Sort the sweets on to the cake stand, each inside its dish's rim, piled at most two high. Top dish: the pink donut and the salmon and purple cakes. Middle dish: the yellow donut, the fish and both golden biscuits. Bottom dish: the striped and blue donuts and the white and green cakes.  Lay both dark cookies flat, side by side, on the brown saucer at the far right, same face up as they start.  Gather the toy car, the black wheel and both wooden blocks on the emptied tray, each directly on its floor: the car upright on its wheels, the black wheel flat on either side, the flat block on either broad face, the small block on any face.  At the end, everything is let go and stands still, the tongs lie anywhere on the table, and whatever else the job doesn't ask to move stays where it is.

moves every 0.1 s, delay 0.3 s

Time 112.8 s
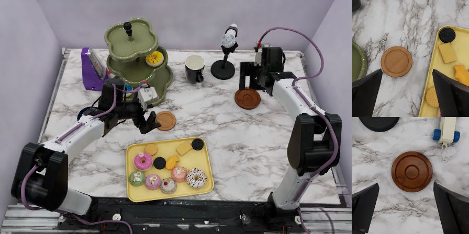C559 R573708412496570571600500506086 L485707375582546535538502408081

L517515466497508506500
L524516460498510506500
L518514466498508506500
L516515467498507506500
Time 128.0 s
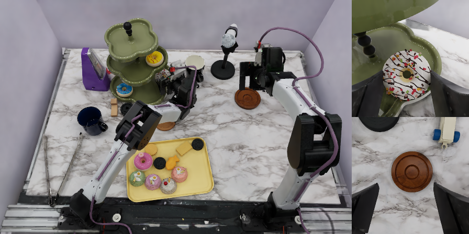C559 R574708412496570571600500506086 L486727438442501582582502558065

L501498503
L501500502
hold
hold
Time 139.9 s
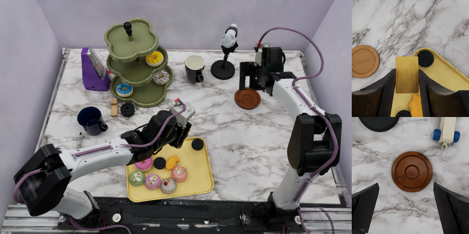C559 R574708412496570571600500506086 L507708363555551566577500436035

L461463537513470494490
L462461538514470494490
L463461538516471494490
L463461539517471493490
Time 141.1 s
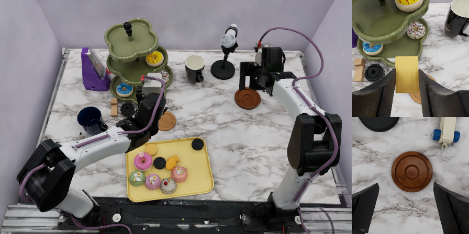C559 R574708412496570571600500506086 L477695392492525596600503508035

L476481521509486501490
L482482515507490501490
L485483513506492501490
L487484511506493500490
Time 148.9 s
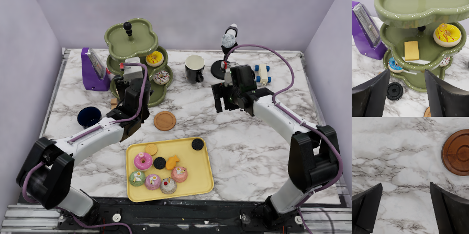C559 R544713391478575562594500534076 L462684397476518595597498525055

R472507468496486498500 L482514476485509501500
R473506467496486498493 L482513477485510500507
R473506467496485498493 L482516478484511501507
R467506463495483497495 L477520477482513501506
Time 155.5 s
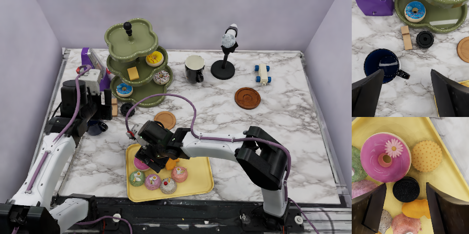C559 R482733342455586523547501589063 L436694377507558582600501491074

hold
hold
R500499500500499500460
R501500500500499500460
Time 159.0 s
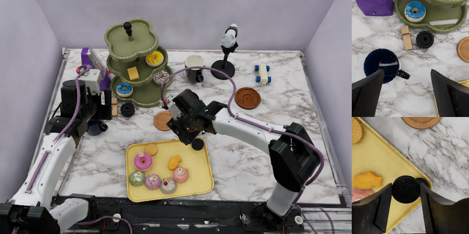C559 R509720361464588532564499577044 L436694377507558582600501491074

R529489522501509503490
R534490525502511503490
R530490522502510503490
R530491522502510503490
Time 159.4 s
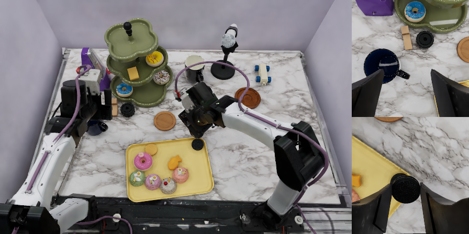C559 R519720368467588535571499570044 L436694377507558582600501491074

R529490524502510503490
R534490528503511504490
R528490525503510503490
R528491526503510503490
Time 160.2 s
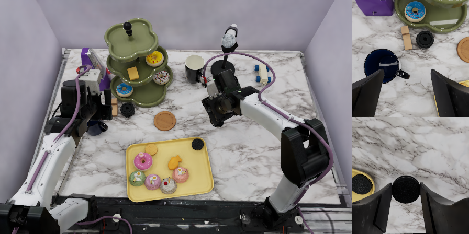C559 R539721380476588541585499553044 L436694377507558582600501491074

R524490536505509503490
R529489541506510504490
R526489537506509503490
R528491536505509503490
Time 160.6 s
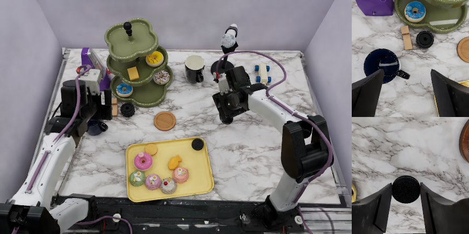C559 R549723385481589541590499543044 L436694377507558582600501491074

R526491537505508503490
R530491541505509503490
R526491535505507503490
R527492532505507502490
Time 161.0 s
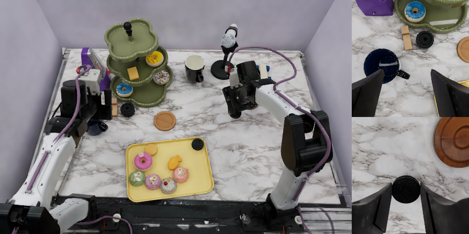C559 R558724393485589544594499534044 L436694377507558582600501491074

R522492529505505502490
R520491531505504502490
R519491529505504502490
R517490525505503502490
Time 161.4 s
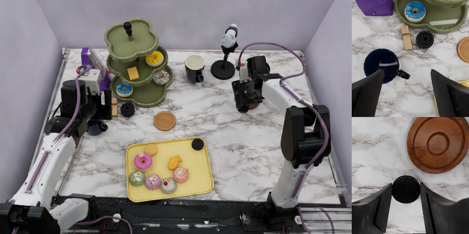C559 R567725400489589545597499526044 L436694377507558582600501491074

R514490521504502502490
R510490520504501502490
R509491519504501503490
R510492517504501502490
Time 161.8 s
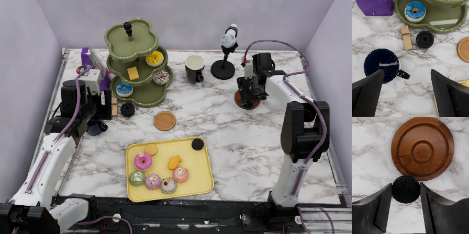C559 R572726405491588546598499522044 L436694377507558582600501491074

R510492516504501502490
R510491517504501502490
R509490518504501502490
R507489517504501502490
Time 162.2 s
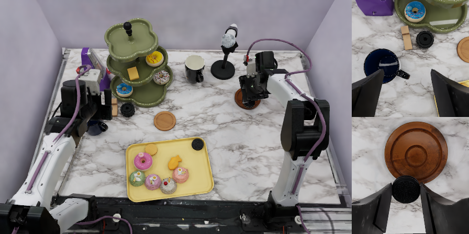C559 R575727407491588546598499521044 L436694377507558582600501491074

R506489514504500502490
R504489512504500502490
R503489511504500502490
R503489511504501502490
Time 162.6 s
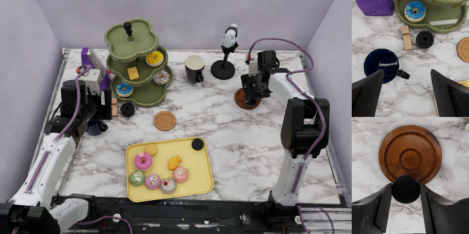C559 R576727408491588547598499521044 L436694377507558582600501491074

R503489511504501502490
R503490510503501502490
R502493507502501502490
R500498503
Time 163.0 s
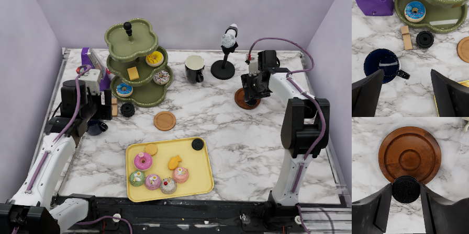C559 R576727409491588547598499521044 L436694377507558582600501491074

R499502499
R498503498
R499502498
hold
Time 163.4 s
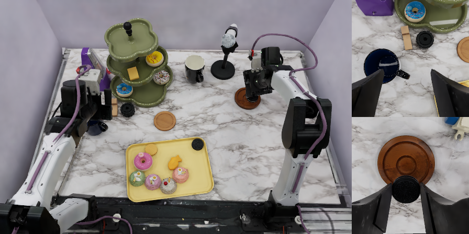C559 R577724412490586550598500521044 L436694377507558582600501491074

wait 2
R500507499
R500513499
R500515499
R500518499
R500519498
R501519498
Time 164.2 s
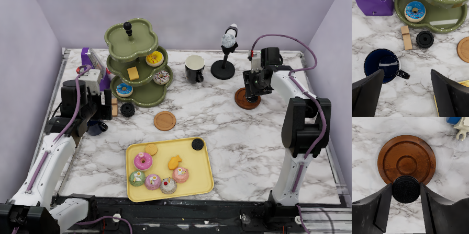C559 R577725412490586550598500521044 L436694377507558582600501491074

R500517498
R500517498
R500517497
R501515497
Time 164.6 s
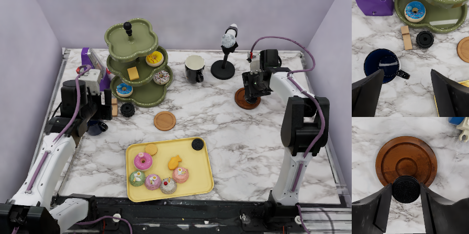C559 R577728412490586550598500521044 L436694377507558582600501491074

R501514497
R500513497
R500512496
R500511496
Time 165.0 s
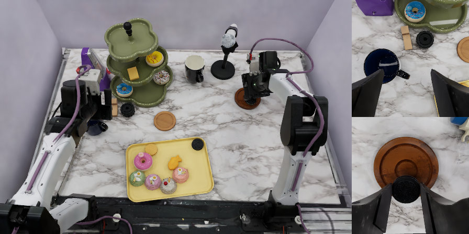C559 R577730412490586550598500521044 L436694377507558582600501491074

R500511495
R500510495
R500510496
R500510495
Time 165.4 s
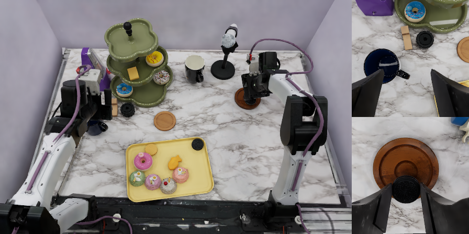C559 R577731413490586550598500521044 L436694377507558582600501491074

R500508496
R500505498
R500503499
R501503499
R501503498
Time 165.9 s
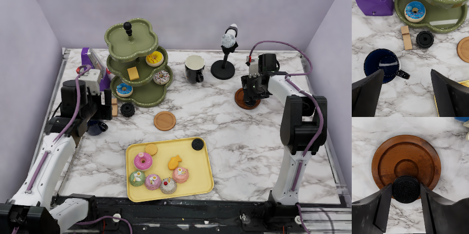C559 R577733412490586550598500521044 L436694377507558582600501491074

R501503498
R501503497
R501503497
R501503497
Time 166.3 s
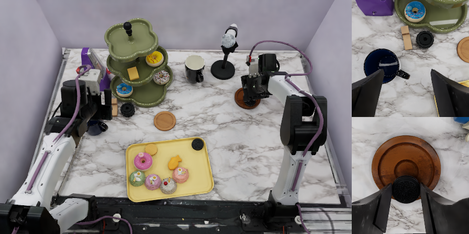C559 R577733412489586550598500521044 L436694377507558582600501491074

R501502497
R501502497
R501503497
R500502497498500500515
R501502497498500500515
R501503497498500500515
hold
R501497500
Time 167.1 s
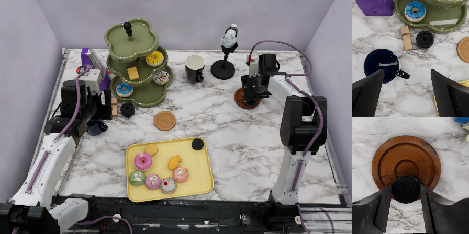C559 R577733412489586550598500521050 L436694377507558582600501491074

R500496501
R500496500
R500496500
R500496500
R500496500
R500496501
R500496500
R500496501
R500496502
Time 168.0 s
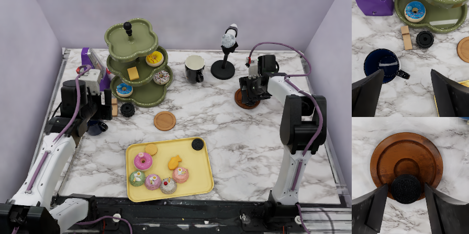C559 R577734411489587549598500521058 L436694377507558582600501491074

R500496503
R500496504
R500496504
R500497504
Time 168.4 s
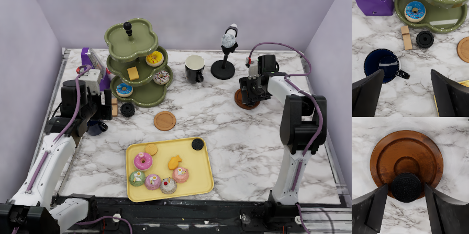C559 R577734411489587547598501521058 L436694377507558582600501491074

R500497505
R500497504
R501485503
R501474501
R499462498503502500500
R496453493503503500500
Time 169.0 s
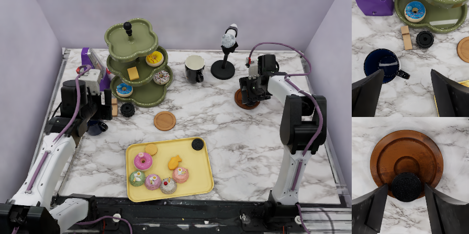C559 R577734411489587547598501521058 L436694377507558582600501491074

R483450482504507500500
R472451476505510500500
R463463469505513500500
R459480463503514500500
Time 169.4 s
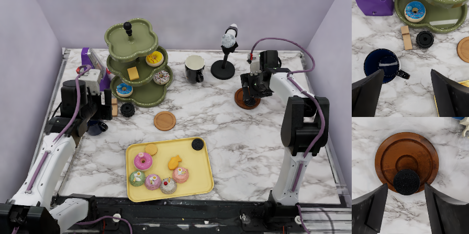C559 R577725410490586549598501519058 L436694377507558582600501491074

R463496459500516500500
R478505470499515499500
R480505472501516499500
R479504472504518499500
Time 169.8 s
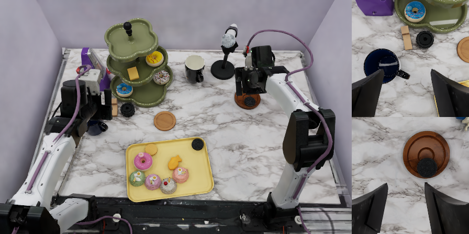C559 R565713404492582556599502512058 L436694377507558582600501491074

R474503467505519498500
R477500474506515499500
R478500476507517499500
R482504475507519498500
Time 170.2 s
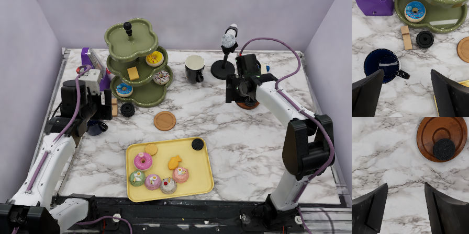C559 R556714396499583556600501500058 L436694377507558582600501491074

R479508469507521497500
R482507474506517497500
R485508473506518497500
R489509471506519496500
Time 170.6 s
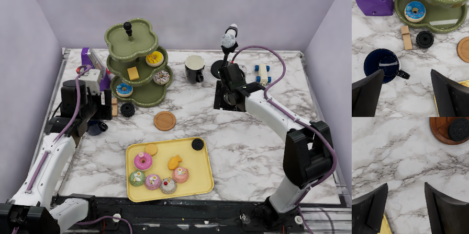C559 R546713388505580559599502489058 L436694377507558582600501491074

R488513465506520495500
R484516459505519494500
R487519459504520493500
R494521464503520492500
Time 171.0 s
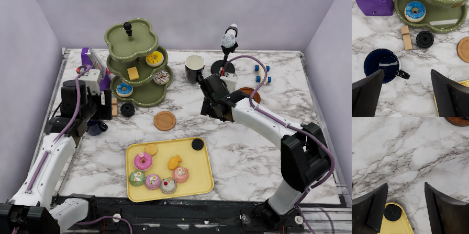C559 R536714382511577563597504477058 L436694377507558582600501491074

R497524467503518491500
R498519473504516492500
R497512478505514493500
R498507482506512493500
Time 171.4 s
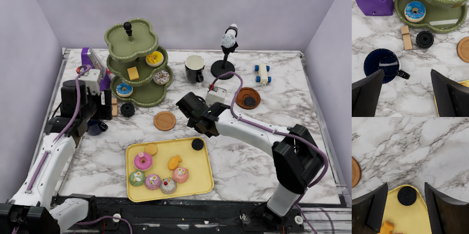C559 R526718370519575563594505465058 L436694377507558582600501491074

R503505488505509493500
R506507489504508492500
R508506491503506492500
R506506492503505492500
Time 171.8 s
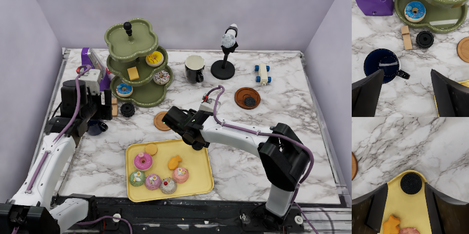C559 R521721364526574562590505456058 L436694377507558582600501491074

R506506491503503492500
R506506491503503491500
R506506492503503491500
R506506492503503491500
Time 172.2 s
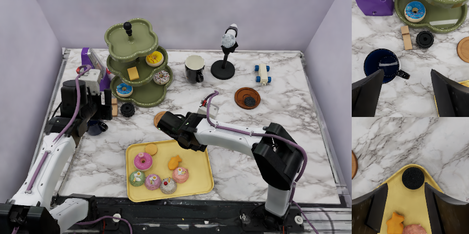C559 R519723361529574561587506451058 L436694377507558582600501491074

R508505494503502491500
R510503496503501491500
R511501498503500491500
R511501499503500491500
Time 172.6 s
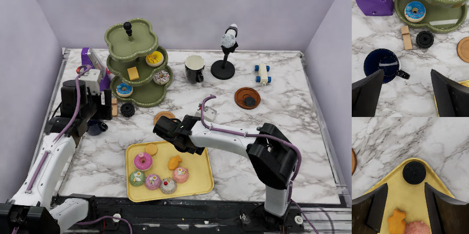C559 R517724359531574560586506448058 L436694377507558582600501491074

R511501499503500491500
R511501499503499491500
R510502499502499492500
R507501500502499494500
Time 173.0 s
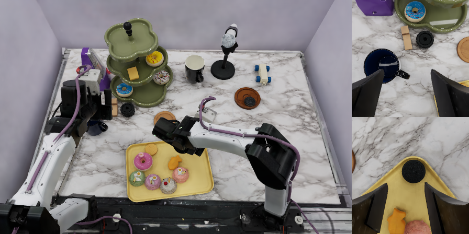C559 R517724359532573560585506448058 L436694377507558581600501491074

R506501500501500496500
R504501500
R502501499
hold
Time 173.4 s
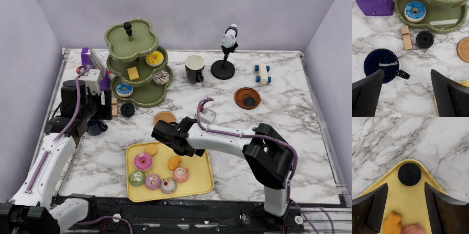C559 R519724359536570562586502448058 L436694377507558581600501491074

hold
hold
hold
hold
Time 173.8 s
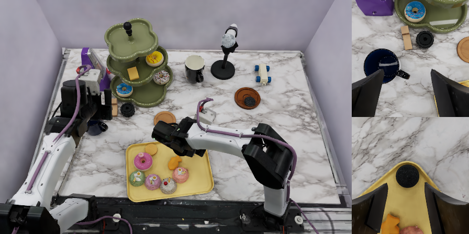C559 R520724359537569562586500448058 L436694377507558581600501491074

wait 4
R500510499499505501500
R500517499499510501500
R500519499499511500500
R499517499499509501500
R497510500500505503500
R496506501500503503500
R496504501500502503500
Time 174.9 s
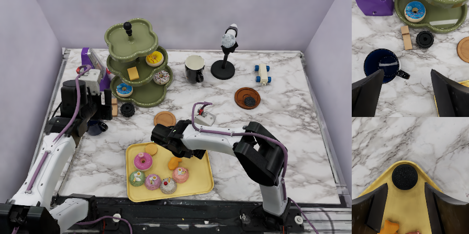C559 R521730358543568559582498443058 L436694377507558581600501491074

R496507501
R496509501
R496510501
R497511500
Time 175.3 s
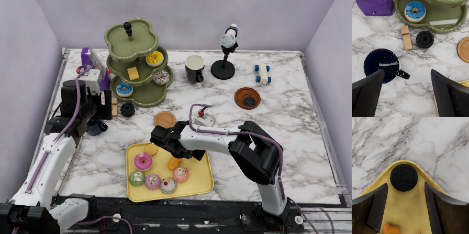C559 R521732358544568558580499440058 L436694377507558581600501491074

R498511500
R499510499
R500508498
R501507498
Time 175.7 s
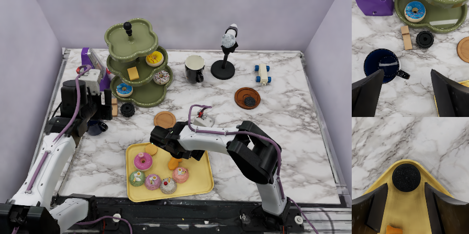C559 R520733359544568558580500440058 L436694377507558581600501491074

R502506498
R502506498
R501505498
R500503499
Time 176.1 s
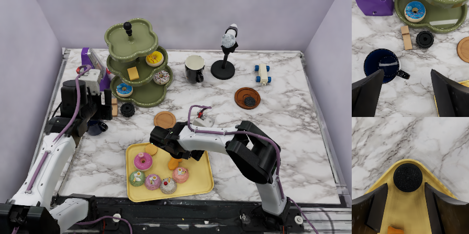C559 R520734359543568559580501440058 L436694377507558581600501491074

R500502500
hold
hold
hold
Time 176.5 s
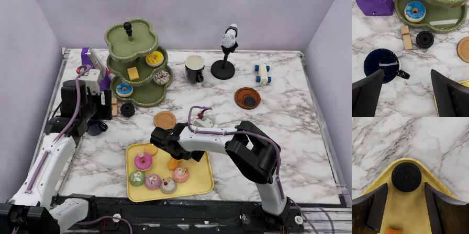C559 R520735359543569558580501440058 L436694377507558581600501491074

R503500502
R504500505
R505500507
R506499509
R505498507
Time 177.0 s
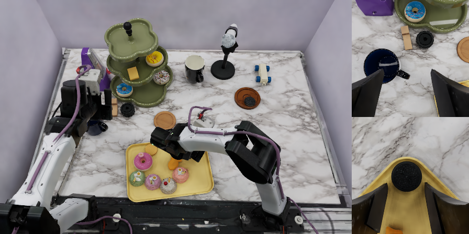C559 R520736358543570558580501440058 L436694377507558581600501491074

R503498504
R502498503
R502498502
R502498502
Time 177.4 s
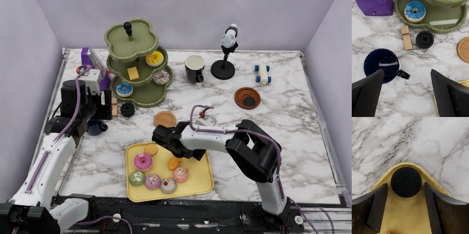C559 R521736360543570557579501439058 L436694377507558581600501491074

R502497502
R502497502
R502497502
R501497502
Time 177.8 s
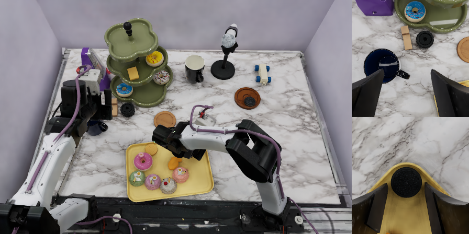C559 R521736360543570557580500440058 L436694377507558581600501491074

R501498501
R500498500
R499498500
R499498500
